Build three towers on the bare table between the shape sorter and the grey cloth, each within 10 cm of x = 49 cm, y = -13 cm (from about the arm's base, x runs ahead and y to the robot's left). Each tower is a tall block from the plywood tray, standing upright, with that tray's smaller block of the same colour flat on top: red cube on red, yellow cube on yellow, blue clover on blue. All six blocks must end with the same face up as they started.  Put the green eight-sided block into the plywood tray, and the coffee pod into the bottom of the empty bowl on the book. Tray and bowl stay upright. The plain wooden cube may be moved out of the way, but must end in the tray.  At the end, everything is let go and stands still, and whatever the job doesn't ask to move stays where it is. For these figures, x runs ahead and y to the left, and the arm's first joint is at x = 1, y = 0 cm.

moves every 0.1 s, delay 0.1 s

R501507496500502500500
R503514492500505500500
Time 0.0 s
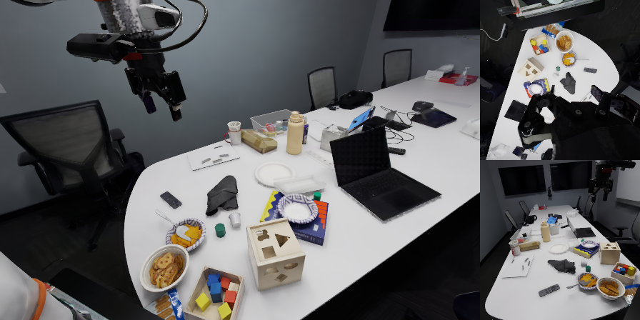C533 R450541367500600509417495555087e394475255

R506527485499509500500
R509536479499513500500
R509536478500513499500
R509538476500514498500
R509539474500514498500
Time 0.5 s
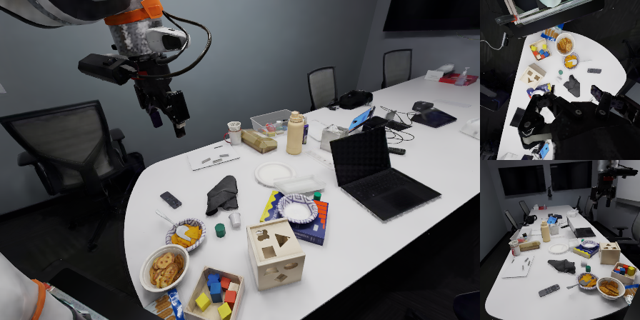C533 R452551363499600506423495564087e393475255

R510541471500515498500
R508531476500512497500
R508532476500512497500
R509533475501513497500
R510538473500515497500
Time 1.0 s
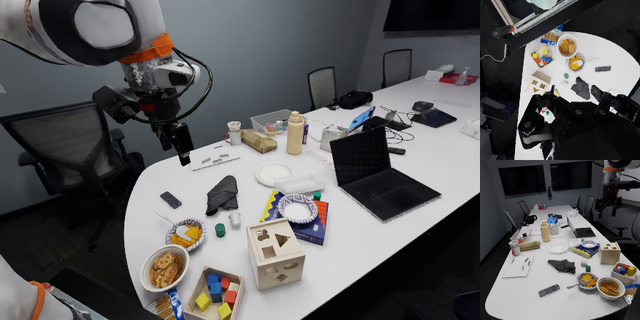C533 R455564356499600505434496575087e390476254

R508530477500512497500
R508531476500512497500
R509533476500513497500
R511537472500515497500
R509530477500512497500
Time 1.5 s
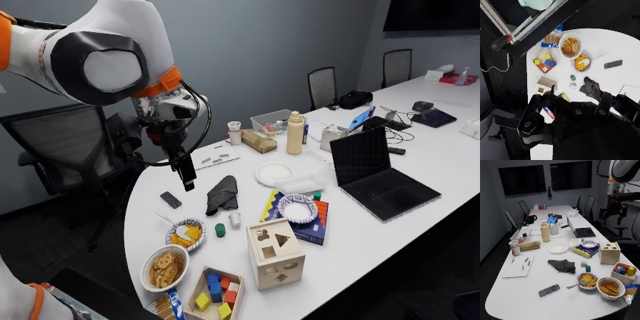C533 R458577349500600504446497584087e388476255

R509532477500512498500
R509534477500513498500
R511539474499514498500
R509532478499511498500
R510534478499512499500
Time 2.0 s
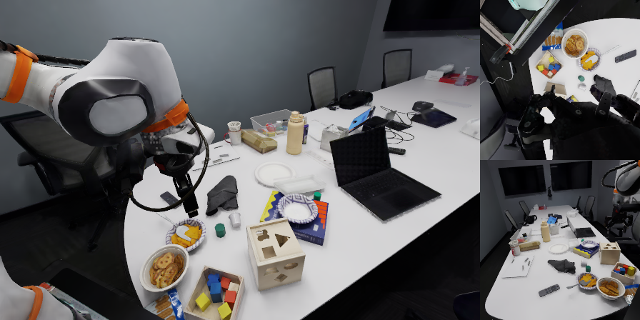C533 R461589341500600503459497591087e387476257

R510536478499513499500
R512541475498514499500
R509533480498511499500
R509535480498510499500
R509537481499511499500
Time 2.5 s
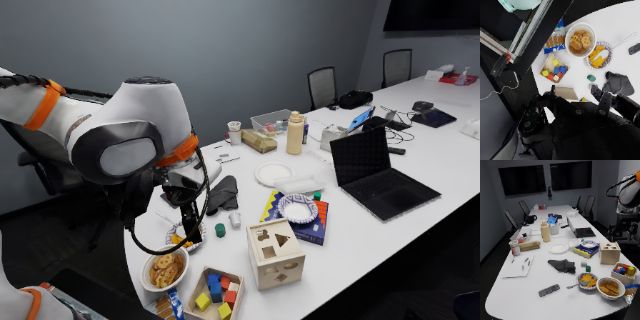C533 R464601334500600502473498596087e390473264

R510543478499512499500
R508535481499510500500
R507538482498509500500
R508540484498509501500
R508544483498509501500
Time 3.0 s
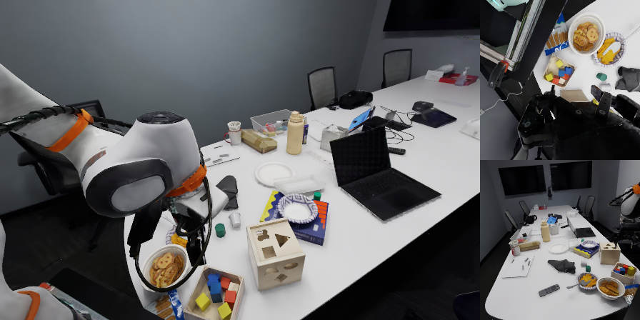C533 R466614329500600502484498599087e399471273

R506537485498507501500
R505536488498506500500
R505532491499505499500
R505529493499504499500
R504526493499504499500
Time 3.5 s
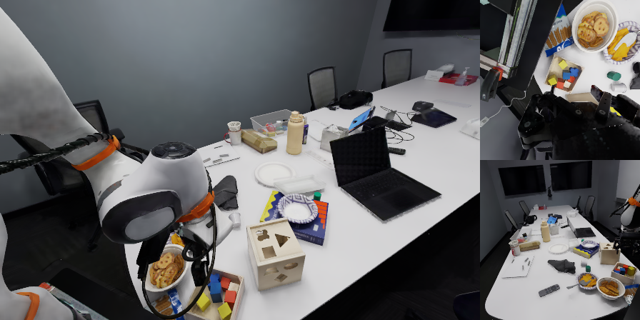C533 R467627325499600500492500600087e413470284

R504522494499503499500
R505516496
R505513497
R505511498
R505511499
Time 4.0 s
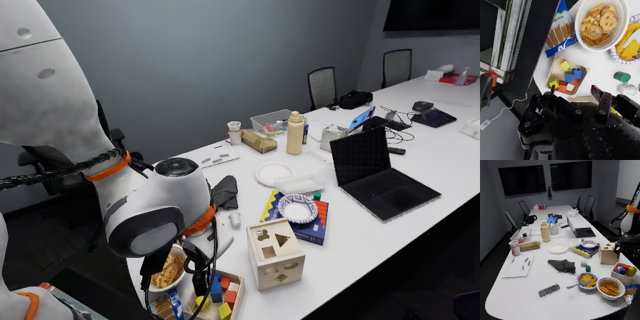C533 R467634324499600500494500600087e421472292

R505511499
R505511499
R504508499
R504505499
R504502499
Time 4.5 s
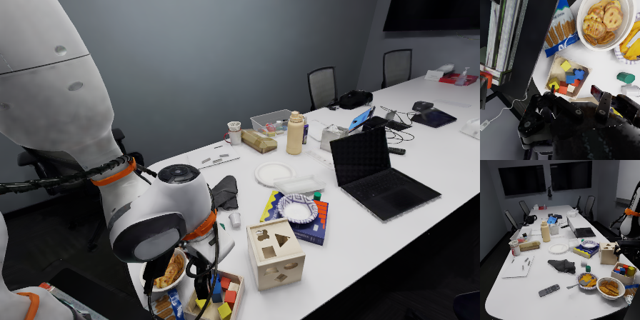C533 R468637323500600499494501600087e426473295

R504500500
R504499500
R504499500
R503499499
hold
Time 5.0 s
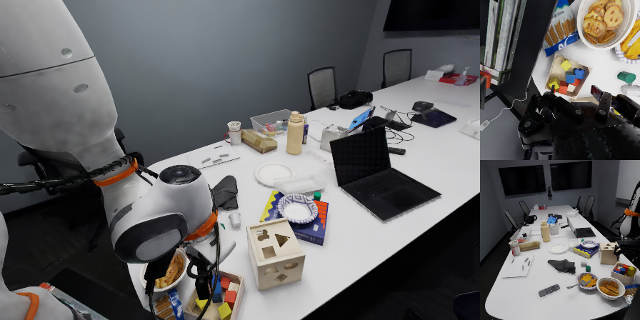C533 R468637323500600499494501600087e427473296

hold
hold
hold
hold
R499506502501501500464
R499512503501500500464
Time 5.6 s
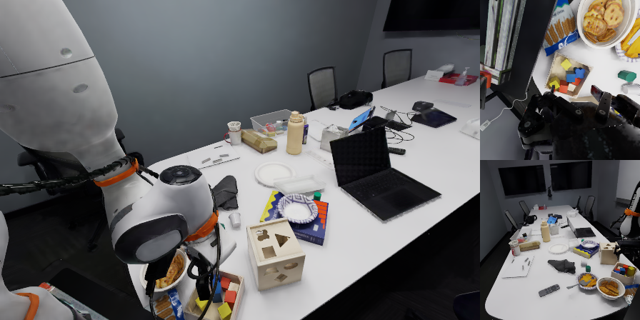C533 R469637323500600500495500600085e427474296

R499518504500500500467
R499523503499499501477
R500530503499499501487
R500533504
R500529504
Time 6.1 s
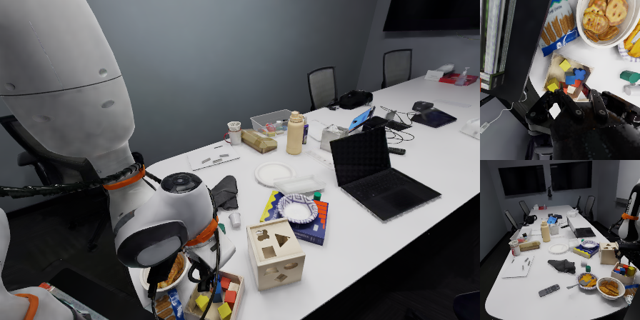C533 R468643324501600500496500600051e433477301

R500527502
R501524501
R501517500
R501511500
R501506500
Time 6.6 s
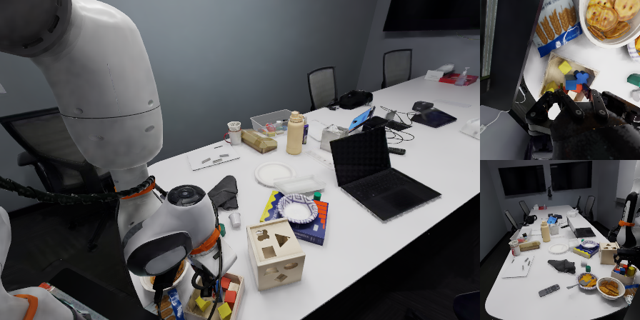C533 R468651325500600500496500600051e442483308

R501503500
hold
hold
hold
R501504500
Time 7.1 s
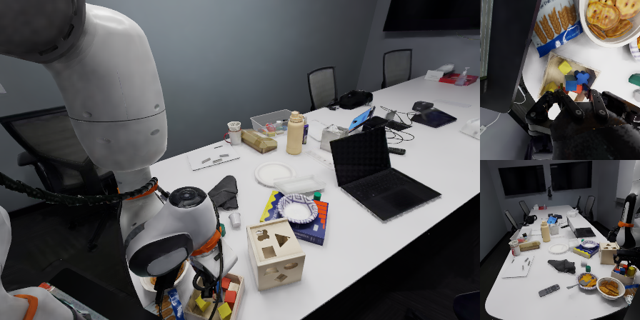C533 R468652325500600500496500600051e444484309

R501507499
R501510499
R501509499
R500510499
R500510499
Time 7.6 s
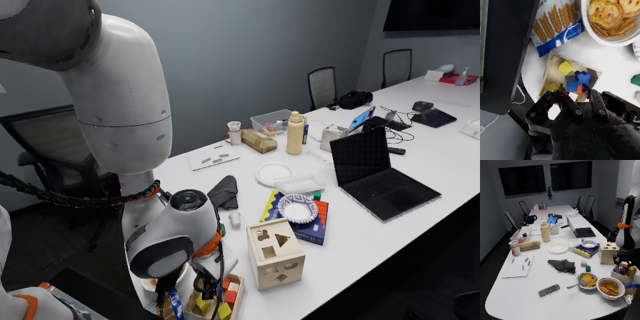C533 R468654325500600500496500600051e446486310

R500510498
R500508498
R500505498
R500503499
hold
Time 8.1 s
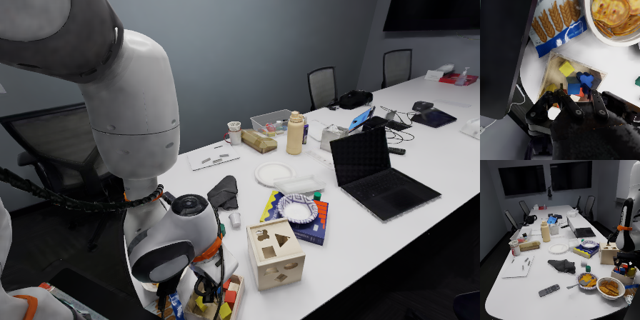C533 R468657324500600500496500600051e449489312

hold
hold
hold
R500500500500499500460
R500500500500499500460
R500500500500499500460
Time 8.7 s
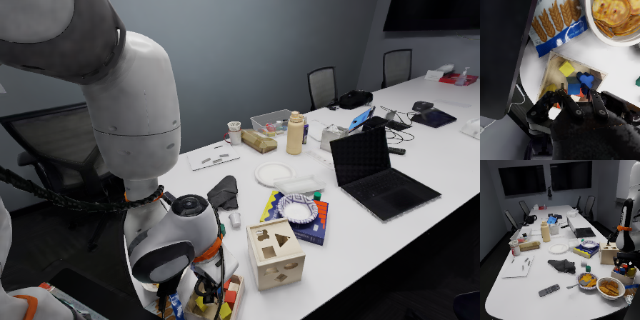C533 R468657324500600500495500600043e449489312

R500500500500500500462
R500500500500500500470
R500500500500500500470
R499493495500500500470
R498486489
R496469488
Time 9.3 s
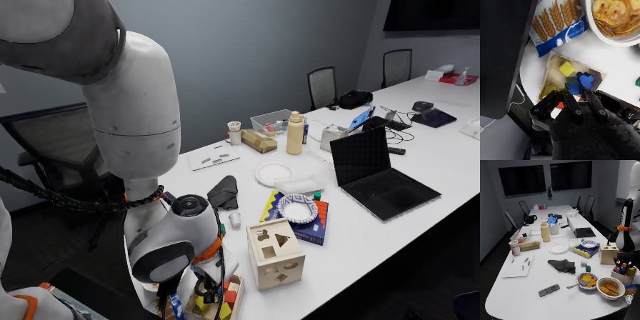C533 R468657324500600500495500600030e448488311

R493451487
R490444490499500502490
R488442493499500503490
R488449496
R488459499
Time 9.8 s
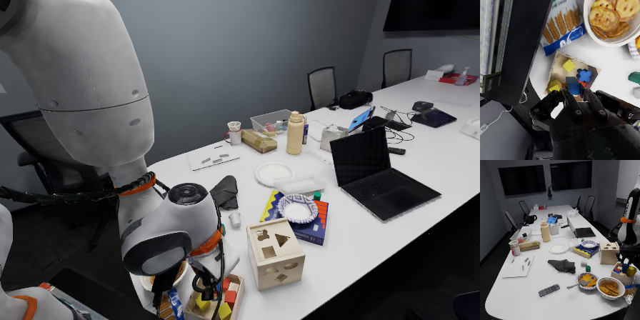C533 R469646322499600499496501600030e438479303

R489469504
R490476508500499500490
R492483513
R494487517500501499490
R497487527
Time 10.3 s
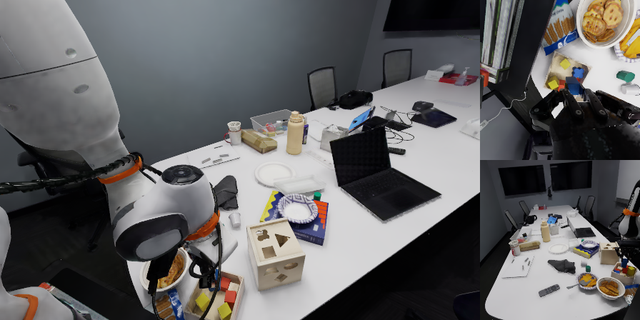C533 R469637325500600500494500600030e427474296

R501486537
R503487536
R505486540
R506487541
R507488545
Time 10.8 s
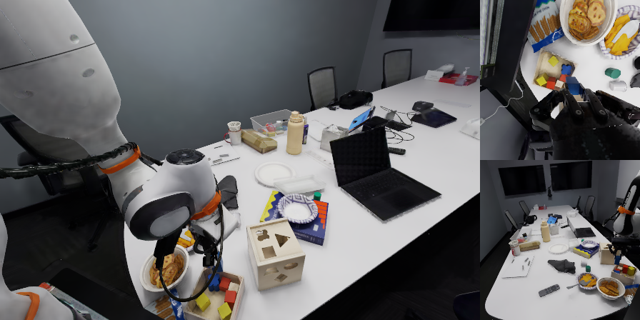C533 R471634336501600502494499600030e425473297

R505491537498502502490
R505501537498502502490
R505511538498502502490
R506519542497502502490
R503518533497501502490
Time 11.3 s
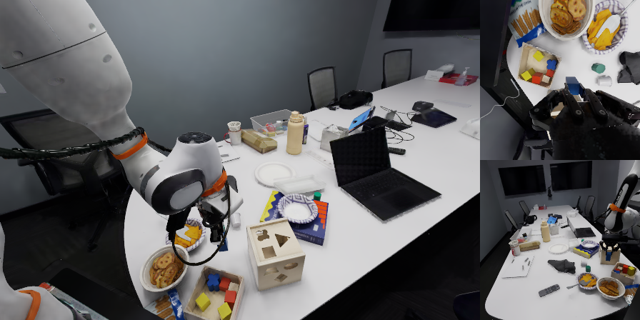C533 R474632350502600503494497600030e426475302

R502528527497501502490
R502536522497501502490
R501531516498502501490
R502534515
R502533513
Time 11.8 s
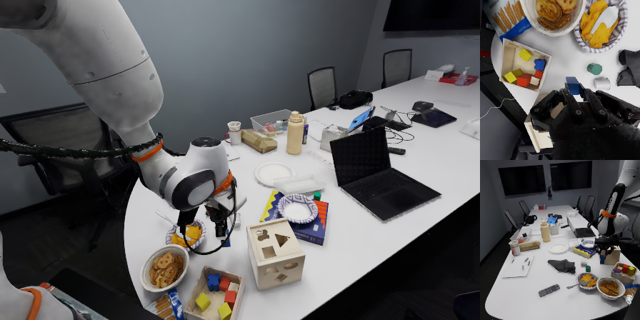C533 R475641359500600501494499600030e434481312

R501525511
R501525509
R501523507
R501521505
R501518504
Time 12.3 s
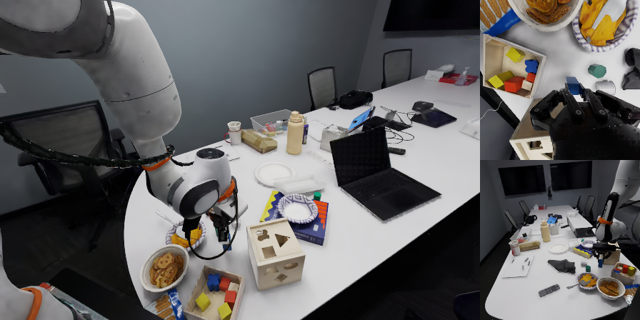C533 R475650361499600501494499600030e440487319

R501516503
R501513503
R501512503
R500509502
R500509502
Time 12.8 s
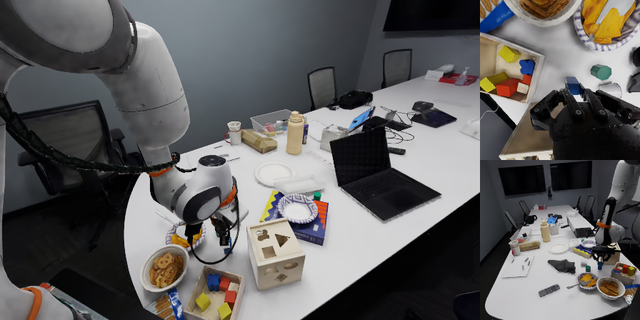C533 R475656362499600501494499600030e444491323

R500509502
R500508502
R500505502
R500503502
R499502502
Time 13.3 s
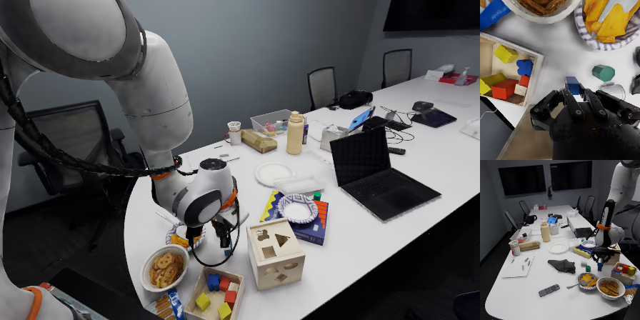C533 R475658362499600501494499600030e445493324

R499502501
R499502501
R499502501
hold
hold
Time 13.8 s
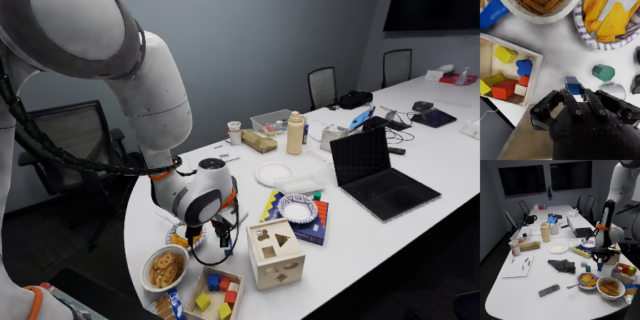C533 R475658362500600500495500600030e444494325

hold
hold
hold
R499502500500499501517
R499502500500499501517
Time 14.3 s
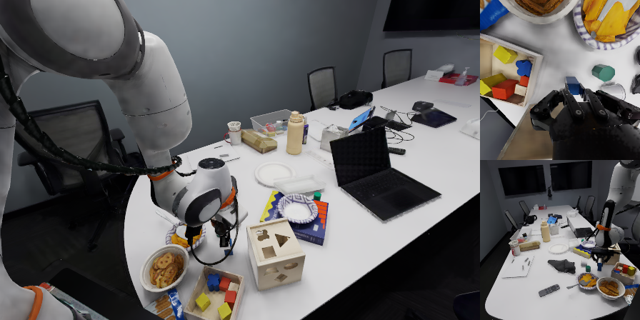C533 R475658362500600500495500600030e444494325

R499501500500499501517
R500500500500500500510
R497489498
R494479494
R492458492
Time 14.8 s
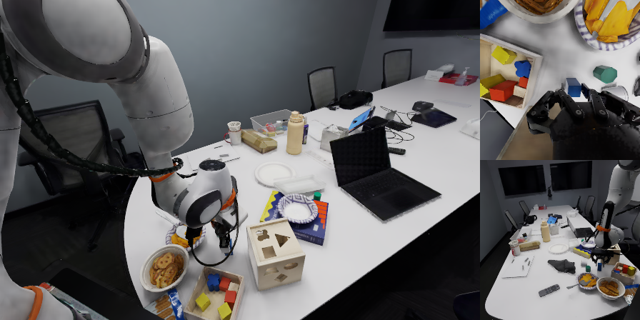C533 R475660362500600500495500600047e444494326

R489439489
R494442503502498501527
R498452516504497501527
R503467528506496502524
R503481520504497502515
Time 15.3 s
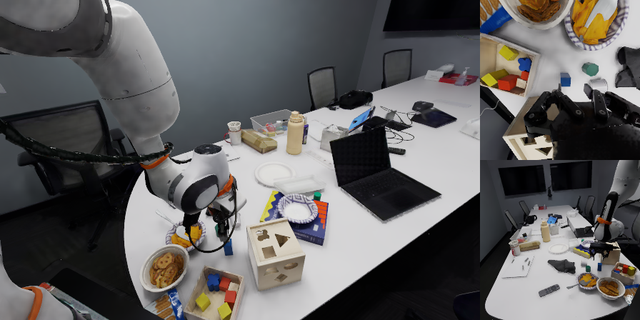C533 R475647367502600504493496600064e439487319

R507490524504496503506
R510495529504496503500
R512498536505496503500
R510501531503496503500
R508508527502497503500
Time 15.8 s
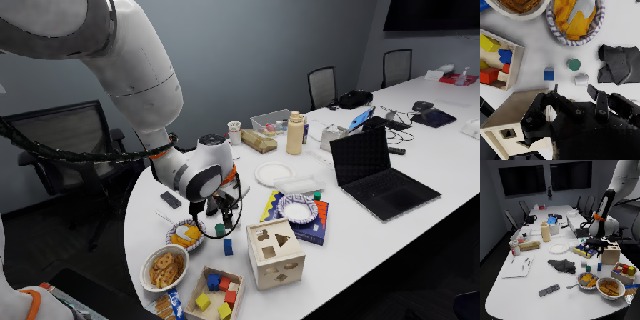C533 R478643379501599512489488599074e441487319

R506513521501498503500
R504515518500499503500
R504514516500499503500
R503511514
R502507511
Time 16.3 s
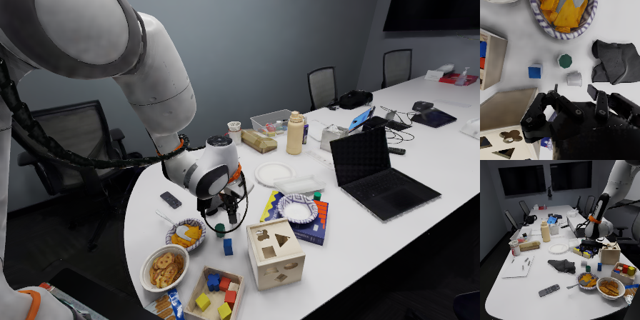C533 R480648387500599514488486598074e445493323

R500506508
R499506504
R498506502
R498507501
R499507501
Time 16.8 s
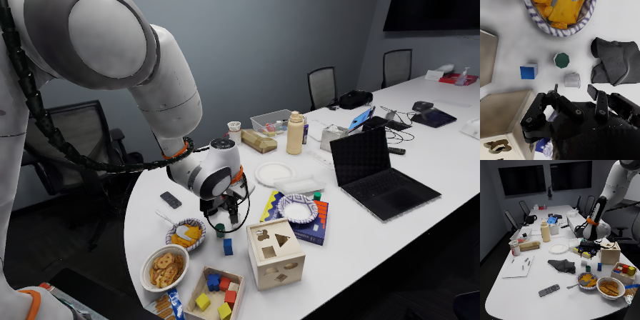C533 R480652390499599514487486598074e447496325

R500504501
hold
hold
R501497499
R501497499
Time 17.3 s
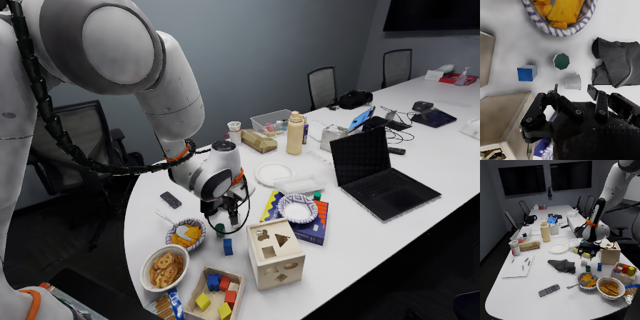C533 R480654390498599513487486598074e448498327

R500497498
R500497498
R499497498
R499497498
R499497498
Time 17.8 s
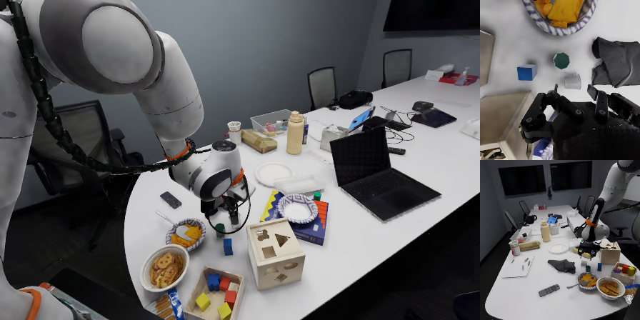C533 R480654390498599514487486598074e448498327

R499497498
R499497498
R498498498
R498499497
R497500497
R498500497
